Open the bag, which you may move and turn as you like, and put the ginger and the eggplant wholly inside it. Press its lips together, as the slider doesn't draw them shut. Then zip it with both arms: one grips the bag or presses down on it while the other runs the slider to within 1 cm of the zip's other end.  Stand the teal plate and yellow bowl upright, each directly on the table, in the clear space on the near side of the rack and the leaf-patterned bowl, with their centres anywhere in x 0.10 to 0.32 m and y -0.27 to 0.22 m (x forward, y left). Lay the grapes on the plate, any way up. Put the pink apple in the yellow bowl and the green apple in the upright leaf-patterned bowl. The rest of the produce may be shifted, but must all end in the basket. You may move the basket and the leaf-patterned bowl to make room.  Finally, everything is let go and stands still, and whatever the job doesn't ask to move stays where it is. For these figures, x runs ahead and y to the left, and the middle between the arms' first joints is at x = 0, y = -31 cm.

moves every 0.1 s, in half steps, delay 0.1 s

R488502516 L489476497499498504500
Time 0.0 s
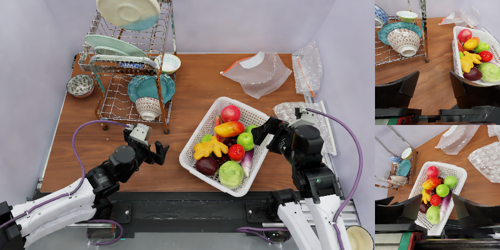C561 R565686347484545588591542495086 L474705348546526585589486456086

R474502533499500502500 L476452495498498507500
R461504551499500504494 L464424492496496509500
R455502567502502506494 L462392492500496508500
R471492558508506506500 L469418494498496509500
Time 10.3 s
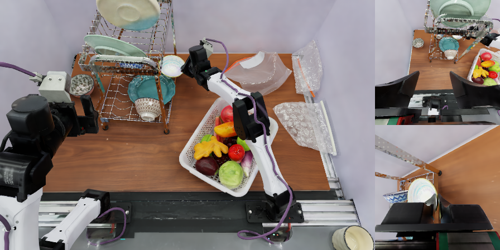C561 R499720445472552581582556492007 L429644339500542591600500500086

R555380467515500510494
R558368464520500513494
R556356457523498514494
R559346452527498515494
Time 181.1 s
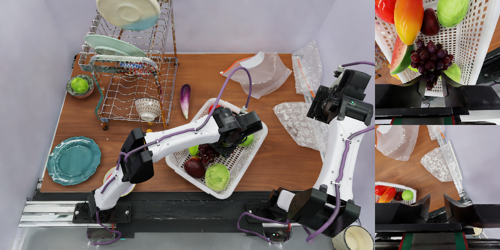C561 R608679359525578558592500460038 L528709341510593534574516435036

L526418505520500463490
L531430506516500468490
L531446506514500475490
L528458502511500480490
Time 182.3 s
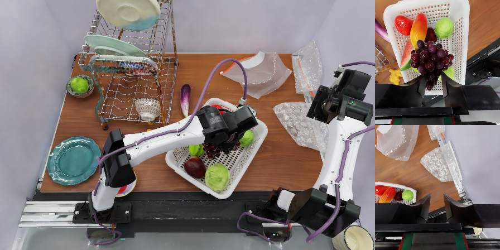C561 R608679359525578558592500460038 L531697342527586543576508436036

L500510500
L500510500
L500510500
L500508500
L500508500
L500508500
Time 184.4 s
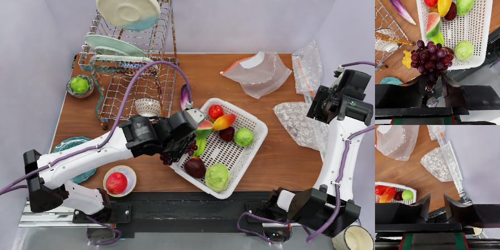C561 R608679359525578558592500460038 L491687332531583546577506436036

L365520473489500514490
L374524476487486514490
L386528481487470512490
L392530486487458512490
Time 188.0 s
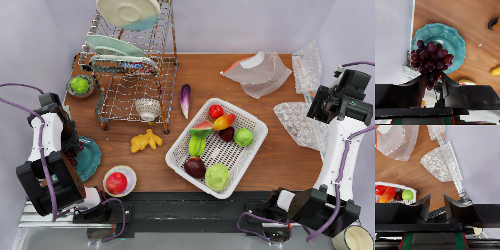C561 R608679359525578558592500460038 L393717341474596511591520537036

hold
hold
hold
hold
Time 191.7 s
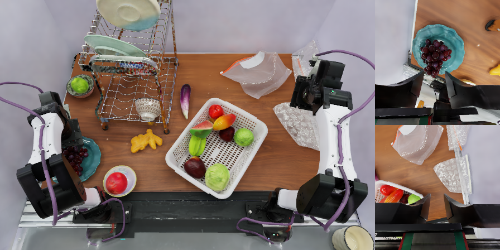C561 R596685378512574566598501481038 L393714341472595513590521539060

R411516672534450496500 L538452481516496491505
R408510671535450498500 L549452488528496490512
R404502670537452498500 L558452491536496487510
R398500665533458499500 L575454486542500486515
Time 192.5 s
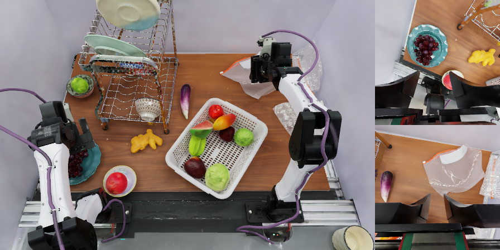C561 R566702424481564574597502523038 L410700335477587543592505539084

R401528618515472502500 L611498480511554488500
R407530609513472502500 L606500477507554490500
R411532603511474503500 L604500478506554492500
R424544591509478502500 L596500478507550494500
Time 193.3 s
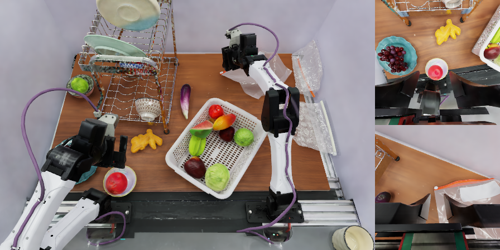C561 R545719452468561573592500540038 L440699329511583555598499483084

R475536522495490497500 L580498487514542498500
R481520508496492499500 L580498489517534495500
R484508501498492501500 L579498492521526492500
R484502496498494501500 L574496495523512487500
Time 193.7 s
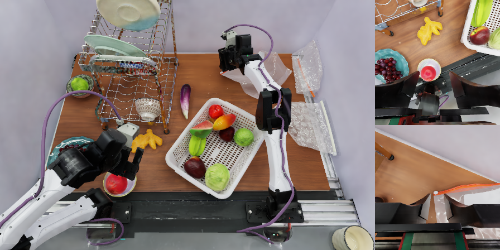C561 R544725456468563571591500541038 L452701324525581553590501457084

R485498498500494500500 L570496498527502484500
R487498498 L570496498528496481500
R487496498 L572496496529494479500
R487496500 L581498493531494476500
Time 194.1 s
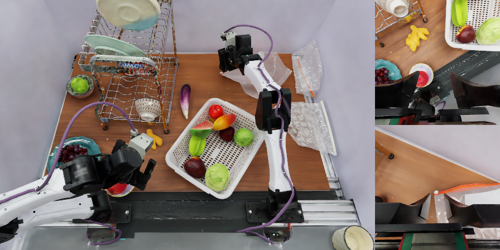C561 R543725456467563570591500542038 L463703320534574557585502447084

R491500498 L588500489532494474500
R496502499 L604502484537496468500
R499506498 L615504479542498465500
R502506499 L617508480543496460500
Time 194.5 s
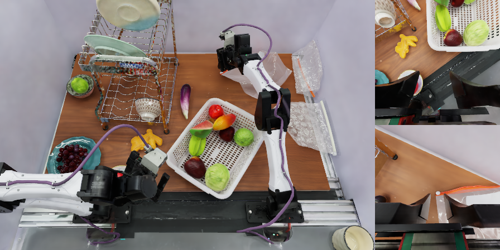C561 R541724456466563570590500544038 L476707314543564564581504442084

R502506499 L618510482542496459500
R502504499 L602514493536492458500
L589516499532490459500
L571512502526488459500
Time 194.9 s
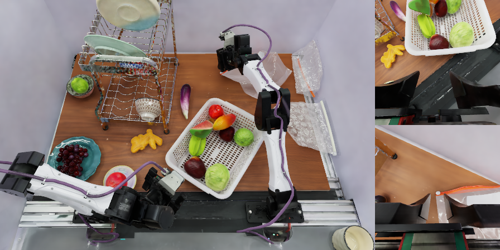C561 R541725456466563569590500544038 L490716309550548572579509439084

L563510502523490464500
L552508501518492470500
L545508504517492472500
L536506502516494477500
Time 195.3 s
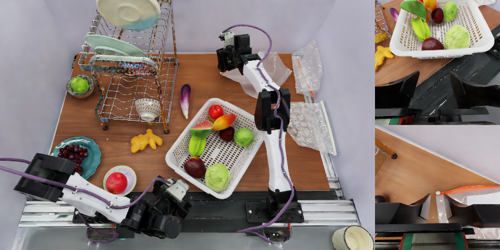C561 R541725456466563569590500544038 L497723309553535577581506442084

L530506502515494479500
L522494504510496485500
L518482503506496486500
L512478505505496490500
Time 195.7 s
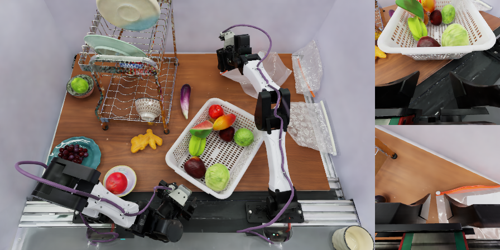C561 R541725456466563569590500544038 L500726309554529579582503443084

L506480507507496494500
L502486506506496498500
L502488506506496498500
L499492504
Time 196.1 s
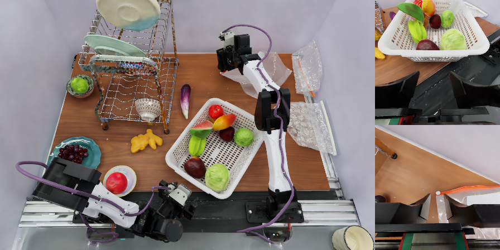C561 R541725456466563569590500544038 L501725309554526580583500444084

L501494504
L502496501
hold
hold
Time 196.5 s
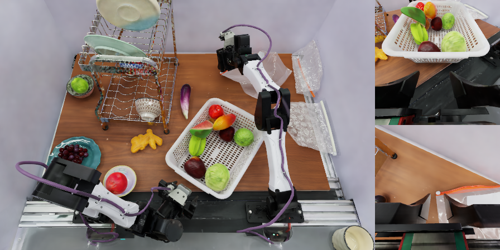C561 R541725456466563569590500544038 L501724310553524581583501445084

hold
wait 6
R502516501500498500500
R502530501
R505544503500494500495
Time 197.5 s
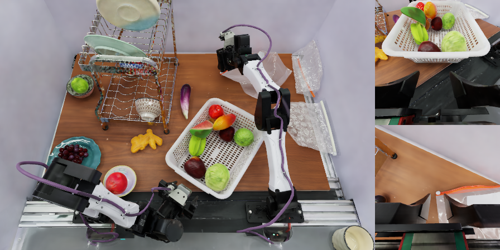C561 R541725456466563569590500544038 L501724310553524581584502445084

R505554503498494501495
R503556503498492501500
R500552500498494501500
R501540502
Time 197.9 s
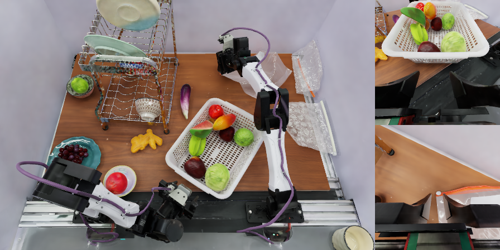C561 R541730456465564568589501546033 L501724310553524581584501445084

R501530504
R502528506505496503500
R501532504
R502534501
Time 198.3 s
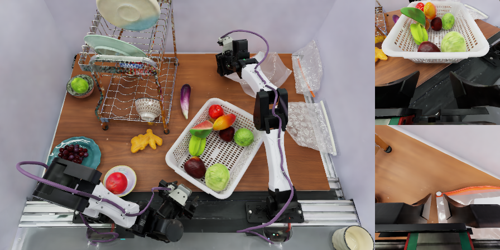C561 R541733456464564568589501546033 L501724310553524581584501445084

R503526503
R504520505
R505520503
R504522501
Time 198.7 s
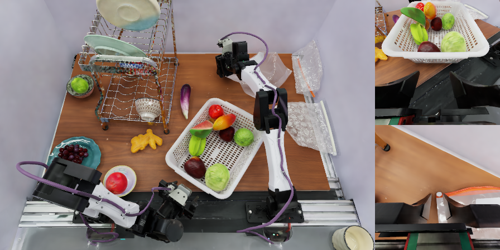C561 R541735456464564568589501546033 L501724310553524581584501445084

R504522499
R504520501
R504520501
R504518499
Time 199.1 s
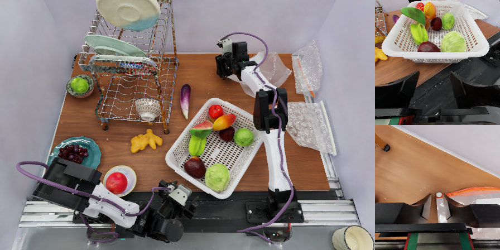C561 R541735456463563569588501547033 L501724310553524581584501445084

R506518498
R503516497
R503510495
R505510494
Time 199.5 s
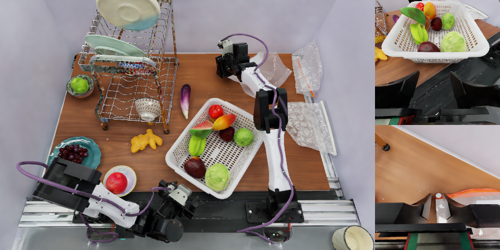C561 R541736457462562569588501548033 L501724310553524581584501445084

R505508494
R504508493
R505508494
R505508494
R505508494
R505508494
R503508495
R503508495
R505508494
R503508495
R503506495
R503506495
R503506495
R503506495
R503506495
R503506495
R501506496
R501506496
R501506496
R501504496
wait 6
R499502498498500499467
R499502498498500499467
R497502497498498501479
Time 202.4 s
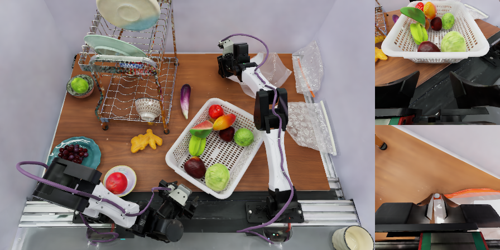C561 R542736457463562569588500547019 L501724310553524581583501445084

R488504495498498501485
R490502495498498501485
R490502495498498501485
R493502496
R497502497
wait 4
R494484493
R490468488
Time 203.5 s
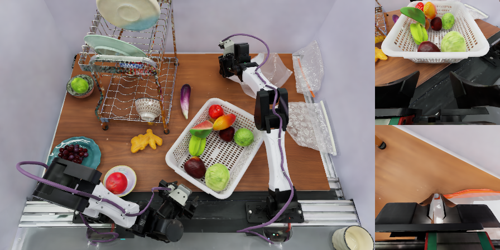C561 R542737457463562569588500547016 L501724310553524581583501445084

R486452481
R483436478
R476416474
R470392475509500502490
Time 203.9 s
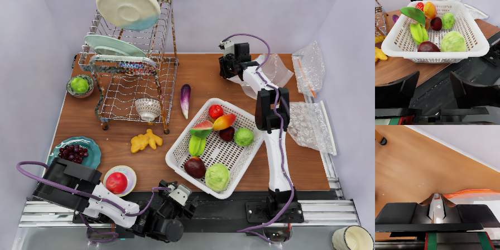C561 R543736453464567565588502547016 L501724310553524581583501445084

R464364471515500502490
R461334472522500504490
R466334499531500506490
R472340531540500507490
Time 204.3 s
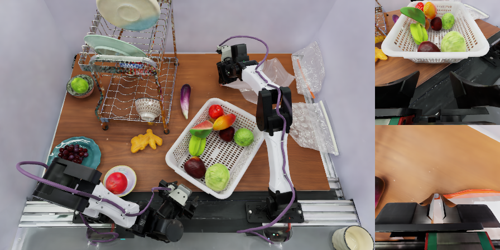C561 R540735440465576554588507547016 L501724310553524581583501445084

R481356556546502507490
R483346540545502505490
R481350541545500505490
R479348544546500507490
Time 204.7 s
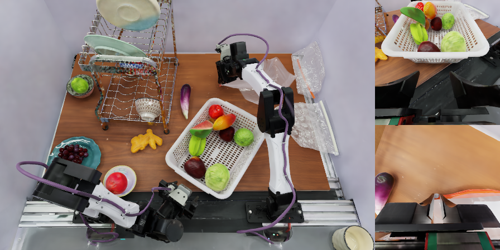C561 R539731436466578553588508546016 L501724310553524581583501445084

R478348559550500508490
R481360562548500509490
R483370561548500507490
R476342540548498507490
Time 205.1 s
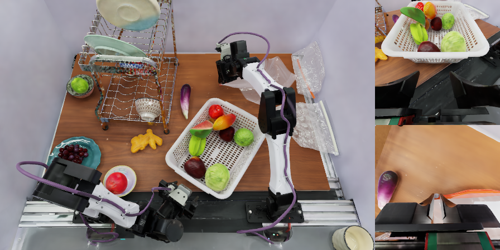C561 R539728435466577553588507546016 L501724310553524581583501445084

R476344540546498507490
R476360540544498508490
R480366518538496508490
R486374494529492506490
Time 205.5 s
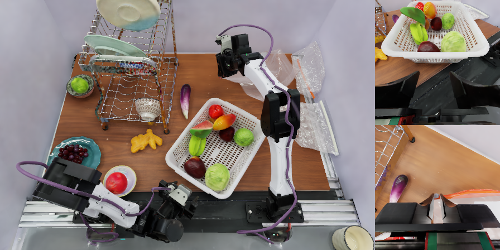C561 R537715435464572560588504548016 L501724310553524581583501445084

R488362472524490505490
R486338460527486507490
R484360480529486506490
R482368474527484507490
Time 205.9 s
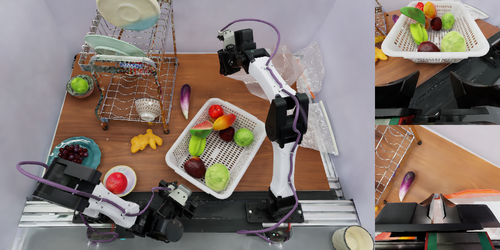C561 R537699427462570560587504550016 L501724310553524581583501445084

R482382468523484506490
R482412480518486505490
R482426497520488505490
R484438515523490506490
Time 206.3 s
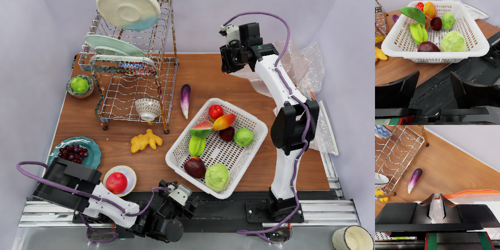C561 R537690420460571558585504553016 L501724310553524581583501445084

R485448525523492506490
R484448532524492505490
R483444534527492507490
R485444536527494507490
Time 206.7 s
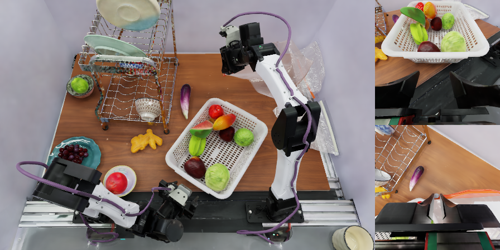C561 R537690419459572557584505554016 L501724310553524581583501445084

R487450533525496507490
R490458530523498506490
R492466523518500503490
R495474518513500502490
